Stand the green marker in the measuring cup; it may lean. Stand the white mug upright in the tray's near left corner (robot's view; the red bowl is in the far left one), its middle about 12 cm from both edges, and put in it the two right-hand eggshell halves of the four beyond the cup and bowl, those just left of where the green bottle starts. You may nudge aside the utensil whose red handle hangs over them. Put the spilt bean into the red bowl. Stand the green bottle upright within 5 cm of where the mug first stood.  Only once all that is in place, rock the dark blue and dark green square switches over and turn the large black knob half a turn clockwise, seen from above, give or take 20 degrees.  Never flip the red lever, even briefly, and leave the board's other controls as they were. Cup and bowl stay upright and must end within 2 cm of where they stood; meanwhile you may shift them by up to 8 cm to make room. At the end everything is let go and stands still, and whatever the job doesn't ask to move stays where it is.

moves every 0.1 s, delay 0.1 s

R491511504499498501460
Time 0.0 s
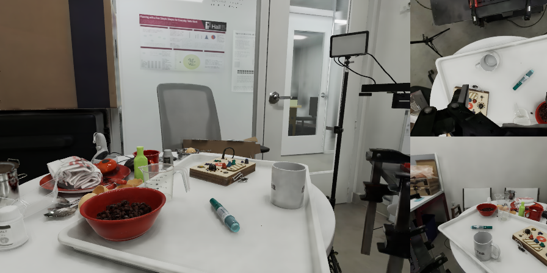C509 R553432368519597512445521419083e652371318

R482521508498496501460
R467539515497492502460
R456553521495489502462
R449562525494487502470
R446565526493487501479
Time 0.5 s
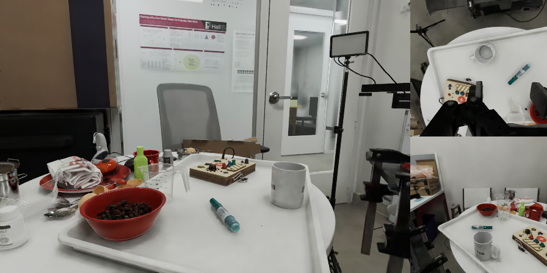C509 R544443372515598512449518416051e646369321

R445565526493486502487
R444564526493486502495
R443562526493486502500
R441560526493486502500
R438559526493486502500
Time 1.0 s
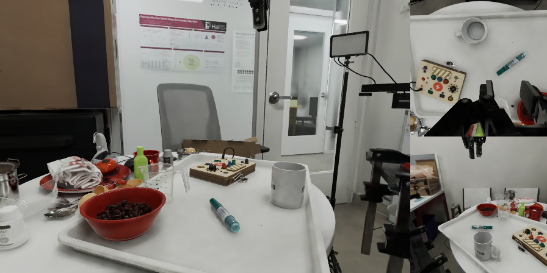C509 R526468382511599507463510408033e625366334

R437559527493486503500
R436560527493486503500
R435561527492486503500
R435562528492486503500
R434563529492487503500
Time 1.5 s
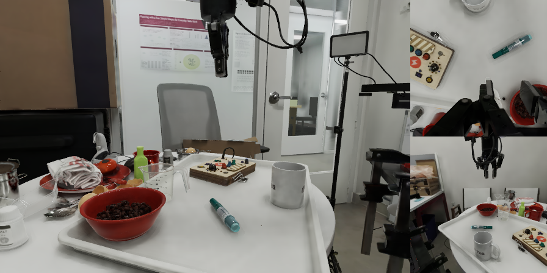C509 R507491390507600502480503402033e601373347

R434563530492487504500
R434564530492487504500
R433564530492487504500
R432564529492487505500
R434561527492487505500
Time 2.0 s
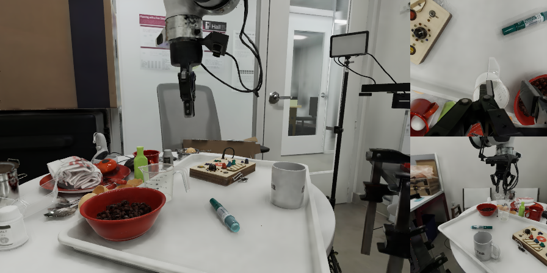C509 R488515400505600496496496400033e579389361

R437558526492487505500
R447550521493490504500
R456542517494493503500
R469532510495496502500
R479523506496497502500
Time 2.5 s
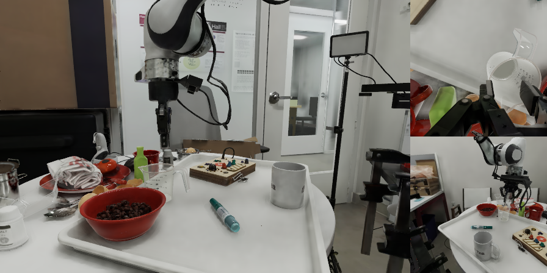C509 R472535408502600491508491401033e566411371

R486512503497498501500
R490503501497499501500
R492498501497499501500
R493496500497499501500
R495496500497499500500
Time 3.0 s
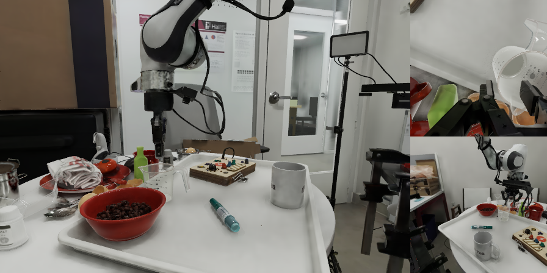C509 R468541409501600490509490401033e563418372

R496497499497499500500
R496498500
R497500500
R498501500
hold
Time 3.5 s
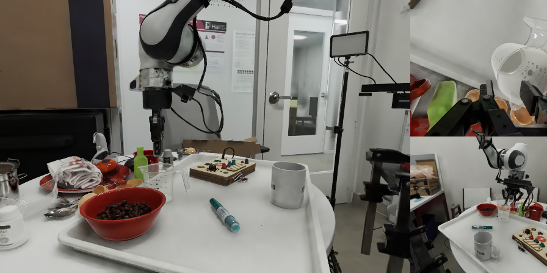C509 R467540409501599488510488401033e563419373

hold
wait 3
R504510501
R507520502
R507527502
R504529502
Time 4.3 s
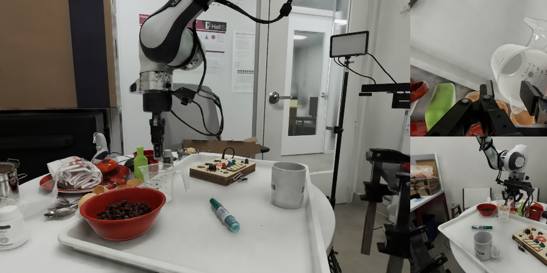C509 R468542408502599487510487401033e563421373

R500525503
R497520504
R496512504502500502500
R495507505502500502500
R495503505502500502500
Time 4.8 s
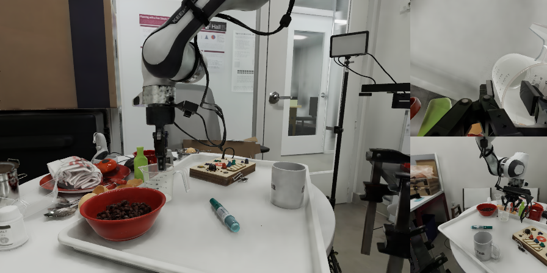C509 R470550408503599486510485402033e562425374

R496502505502499502500
R496502504502499502500
R497502504502500502500
R498502503
R499502502
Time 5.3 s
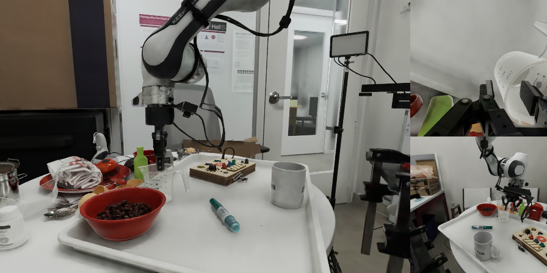C509 R469550409502599486510486401033e562426374

R501501502
R502501501
R502500501
R502500500
R502500500
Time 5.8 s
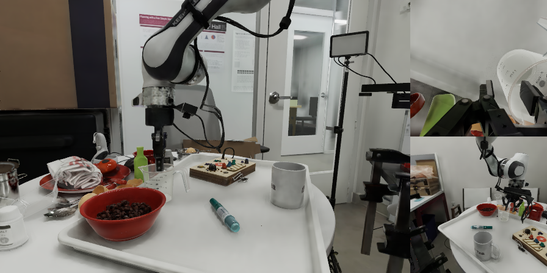C509 R468551409501599487510487401033e562426374

R502499500
R502499499
R502499499
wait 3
R501498500501500499467
R501498500501500499467
R501498500501500500470
R501498500501500500479
R501498500500500500487
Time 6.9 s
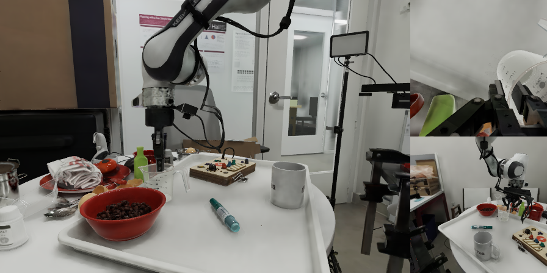C509 R468551409501599488511488401009e562426374

hold
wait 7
R501493502
R501486503
R508485513
R515486522
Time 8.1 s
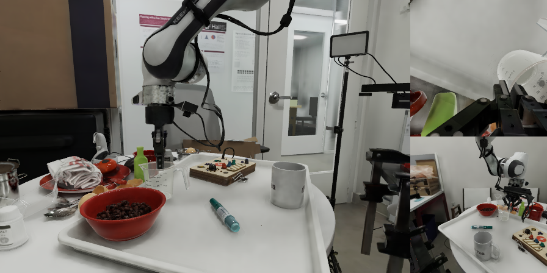C509 R468549410501599488511488401003e562425374

R523492530
R528496534
R526500529
R522502523499497499497
R514505513499497499497
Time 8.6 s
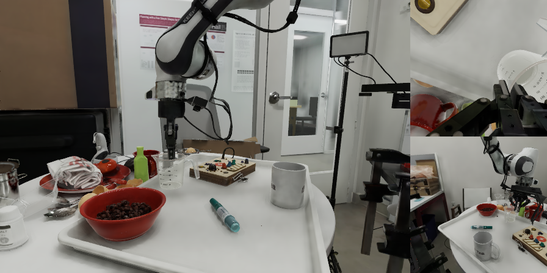C509 R475547422500599489508489401003e566422378

R508508506499497499497
R503509501499497499497
R501510499499497500497
R500511500499497500497
R499512501499497500497
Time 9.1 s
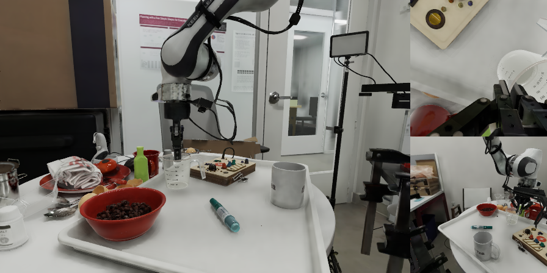C509 R479548424501599489508489401003e567422380

R498511501499497500497
R497510502499497501497
R496508502499497501497
R496507503500497501497
R495506503500497501497
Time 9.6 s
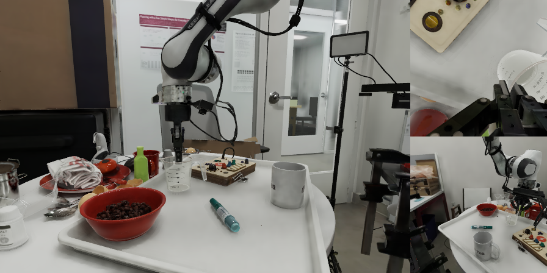C509 R479549423502599488508488401003e567423380

R495506503500497501497
R495506503
R495505504
R495503503
R496502503
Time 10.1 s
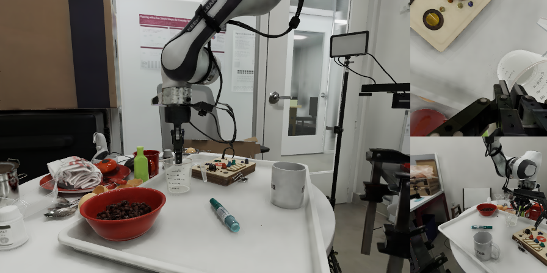C509 R479551424502599488510488401003e566424380

R497500501
hold
hold
hold
hold
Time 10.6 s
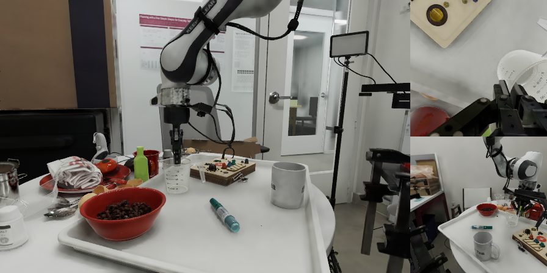C509 R478551424501599488511488401003e566425380

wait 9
R501499500499500500528
R501499500499500500528
R501499499499500500526
R501499499499500500517
R501499499499500500509
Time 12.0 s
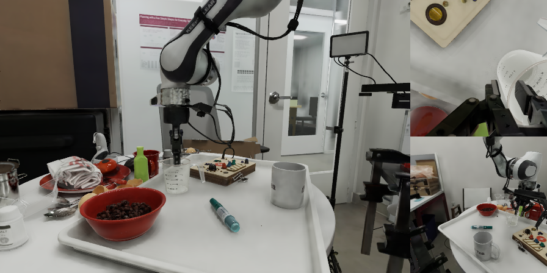C509 R478551424501599488511488401025e566425380

R502500500
R501499500
R501499500
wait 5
R500492499499507498500
R500485499498515496500
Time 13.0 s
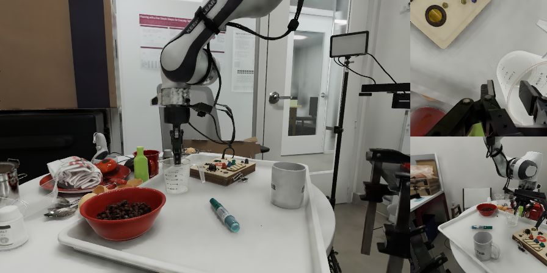C509 R478551424501599488510488401031e566425380

R499477499497524495500
R498472500497529494500
R498474499497528494500
R498479498498525494500
R497481494498526493500
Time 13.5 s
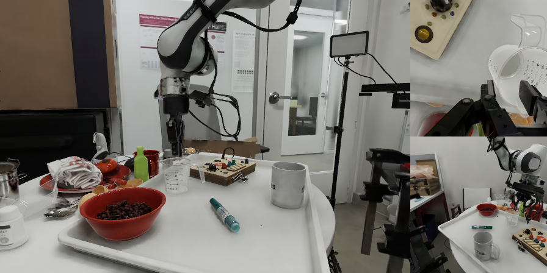C509 R478543423503598482485482403031e567422380

R495482490498529492500
R493483486498529492500
R491485483499529492500
R491489484499525493500
R493493486499522493500
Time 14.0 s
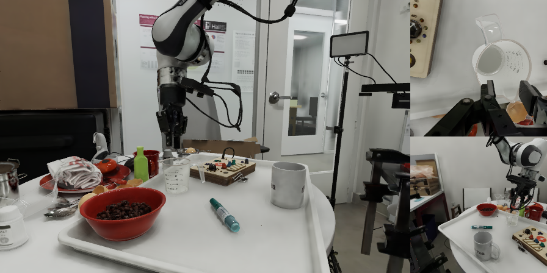C509 R476537419503597475454480413031e566420378

R493495484499526492500
R492496482498532491500
R489498477497537490500
R487498473497540489500
R488500474497539489500
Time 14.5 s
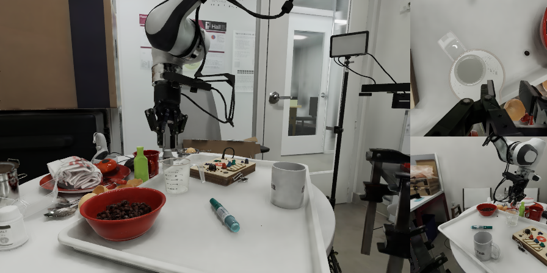C509 R473535410502595469426481435031e565420375

R489502476497538489500
R493505482498532491500
R497507487498528492500
R498510488499526492500
R497513488499526493500
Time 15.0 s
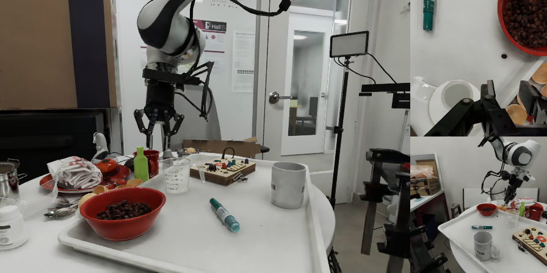C509 R469535402499593463406486469031e563420372

R494520486499531492500
R493527485498536491500
R494529488499535491500
R496529492499533491500
R496528495500525493500
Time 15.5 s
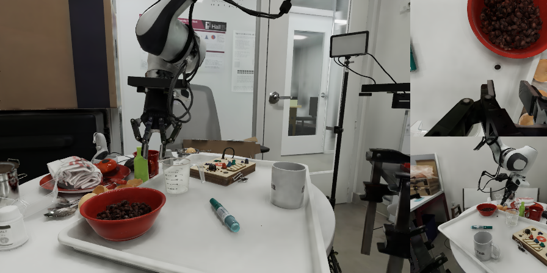C509 R466540395494591458400495504031e562421371

R496527496501519495500
R496527496502513496500
R497528495503510497500
R497522498503507498500
R497516500503506499500
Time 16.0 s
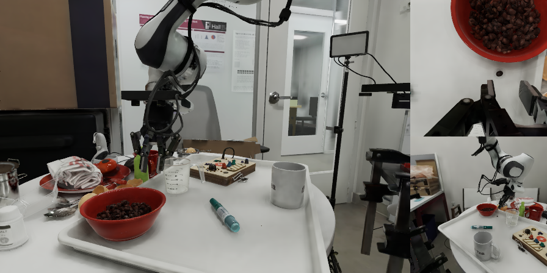C509 R466547392492590458402500519031e560424370

R498511503503506499500
R498508504503506499500
R498507504503505499500
R498507504503505499500
R499507503502504499500
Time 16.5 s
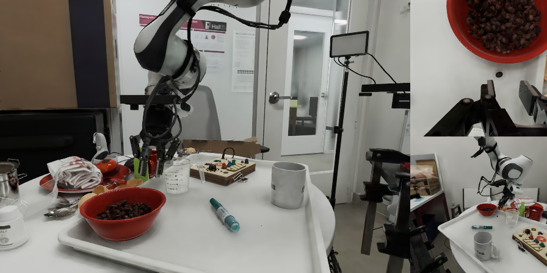C509 R465549392491591459402500521031e560425370

R500506501502503499500
R501504501
hold
hold
hold
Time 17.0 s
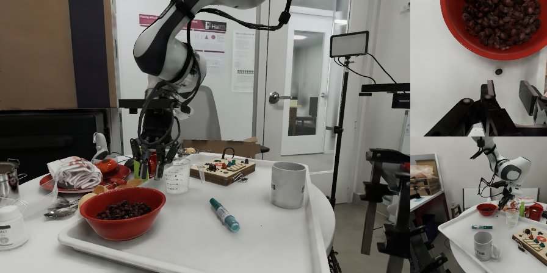C509 R465551392490592461403500524031e559425369

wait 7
R499509494
R498519489
R497528485
R495535483
R495533485
R494527489
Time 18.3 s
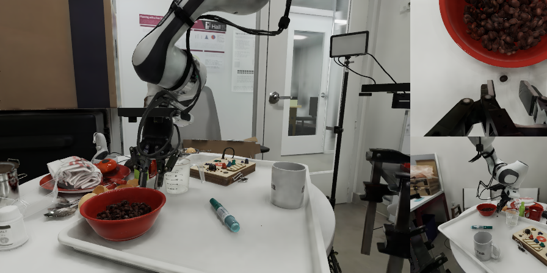C509 R465557389491592461403501524031e558428368

R493520493
R491516496
R490512497
R490511498
R490510498
